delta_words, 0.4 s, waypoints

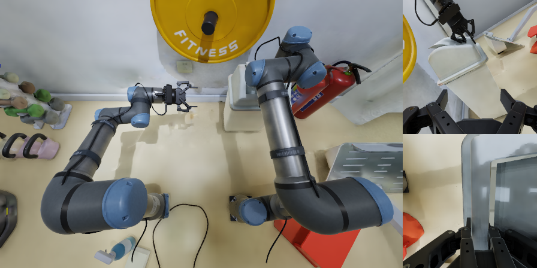R 318 624 437, 3 100 -9, 0 9 100, 22. L -10 641 460, 98 20 10, -1 52 -86, 88. Camera 1022, 1 93 37, 100 -1 0

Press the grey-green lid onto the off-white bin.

R right 4 down 2 away 1 tipnear 1 tipleft 2 close 22 L open 1
